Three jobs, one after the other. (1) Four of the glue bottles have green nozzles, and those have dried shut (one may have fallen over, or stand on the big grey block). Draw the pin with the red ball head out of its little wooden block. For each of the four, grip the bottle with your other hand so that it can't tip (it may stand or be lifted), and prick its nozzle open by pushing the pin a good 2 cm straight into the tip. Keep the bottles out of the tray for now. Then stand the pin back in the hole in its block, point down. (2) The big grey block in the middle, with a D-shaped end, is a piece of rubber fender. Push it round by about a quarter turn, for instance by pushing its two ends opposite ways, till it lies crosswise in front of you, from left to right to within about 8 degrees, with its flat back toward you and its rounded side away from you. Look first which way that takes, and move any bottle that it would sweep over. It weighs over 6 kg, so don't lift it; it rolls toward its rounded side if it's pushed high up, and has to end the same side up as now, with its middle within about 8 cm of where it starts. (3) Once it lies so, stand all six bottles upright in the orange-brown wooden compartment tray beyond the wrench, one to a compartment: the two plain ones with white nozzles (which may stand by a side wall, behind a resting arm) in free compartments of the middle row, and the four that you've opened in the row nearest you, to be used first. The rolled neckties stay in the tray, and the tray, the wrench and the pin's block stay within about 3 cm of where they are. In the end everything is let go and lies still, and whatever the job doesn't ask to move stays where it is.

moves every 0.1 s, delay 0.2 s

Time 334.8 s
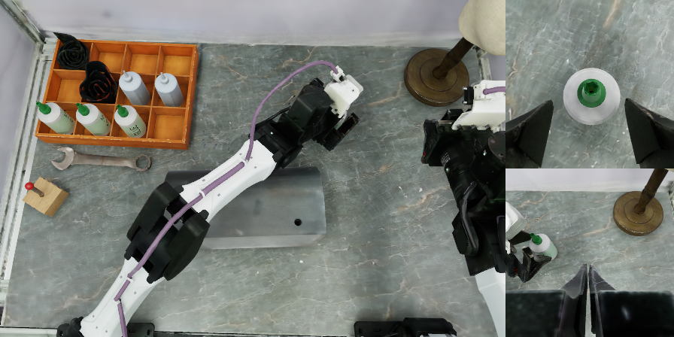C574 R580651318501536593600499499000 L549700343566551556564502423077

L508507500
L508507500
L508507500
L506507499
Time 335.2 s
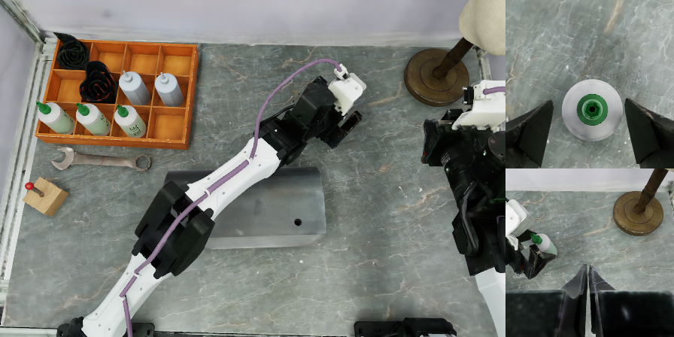C574 R580651318501536593600499499000 L551702345566551556564502423077

L505505497
L503503496
L503501496
L503500496
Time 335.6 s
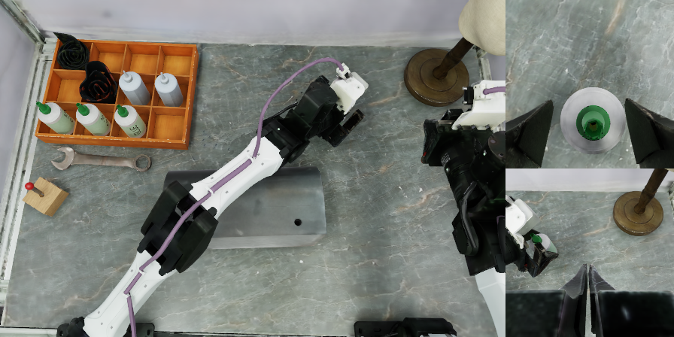C574 R580651318501536593600499499000 L552704346565552556564502423077

L503500496
L503502496
L502502497
L501502499
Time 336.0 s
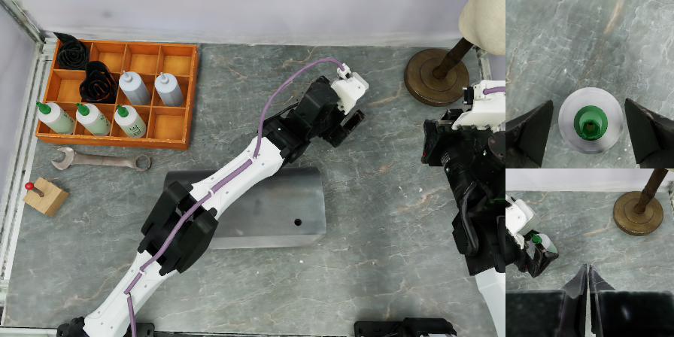C574 R580651318501536593600499499000 L552703345565552555564501423077

L499501500
hold
hold
hold
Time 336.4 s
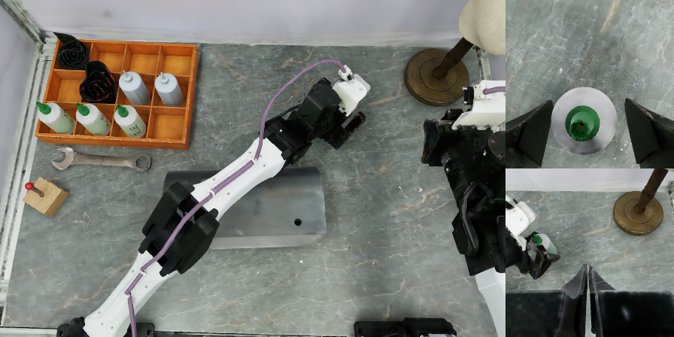C574 R580651318501536593600499499000 L553704344566552555564501423077

hold
L499500501500500500460
L499500501500500500460
L499500501500500500460
L500500501500500500460
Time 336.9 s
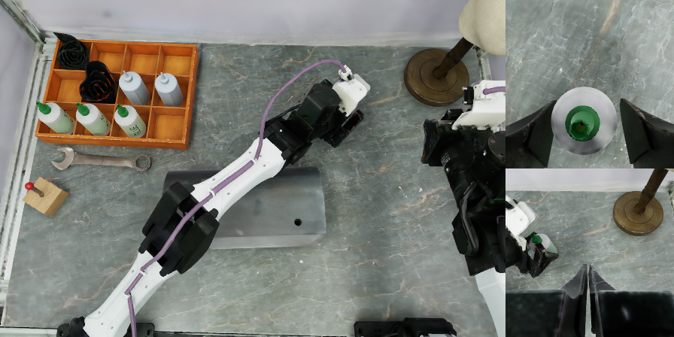C574 R580651318501536593600499499000 L553704344565552555564501423049

L500500500500500500460
L500500500500500500460
L502478503502500498490
L504456505504500496490
